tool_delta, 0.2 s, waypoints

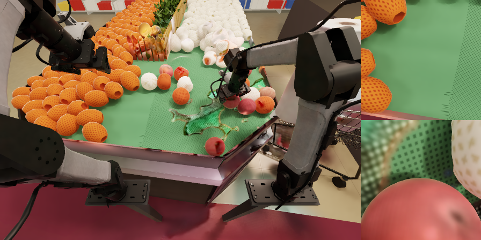R 223 494 530, 5 96 26, 94 -13 31, 93. L -278 235 397, -1 88 47, 100 1 -1, 94. Camera 511, -3 78 63, 100 4 0

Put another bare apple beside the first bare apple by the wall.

R494502508497499501495 L500500500
